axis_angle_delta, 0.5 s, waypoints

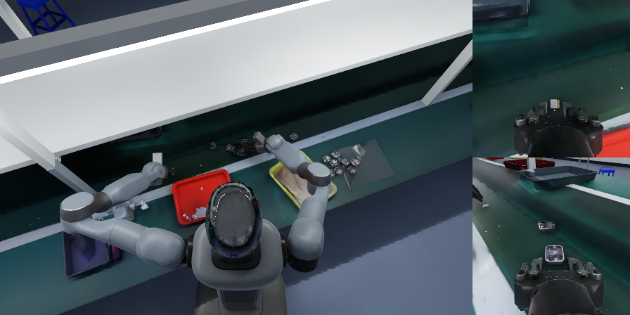R 666 28 12, 28 77 -58, 94 -34 0, 51. L 508 374 37, 46 2 -89, 3 -100 0, 32. Camera -168 -18 1362, 50 2 -87, 0 -100 -2

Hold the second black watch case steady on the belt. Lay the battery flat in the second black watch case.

right position: -0.1 0.2 0.0; rotation: 0.48 -0.18 0.86 0.2; gripper: 5.2
left position: -0.2 0.0 -0.2; rotation: 0.53 0.73 -0.43 0.3; gripper: 3.2
